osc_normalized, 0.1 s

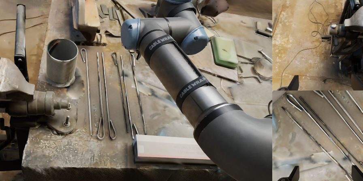R 690 -340 202, 11 -1 -99, 70 71 7, 88. L 368 376 381, 48 2 -87, 2 -100 -2, 88. Camera -4 5 881, 62 -30 -73, -19 -96 23

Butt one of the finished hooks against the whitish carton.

[0.053, -0.012, -0.095, -0.005, 0.024, 0.135, -1.00, 0.000, 0.000, 0.000, 0.000, 0.000, 0.000, -1.00]
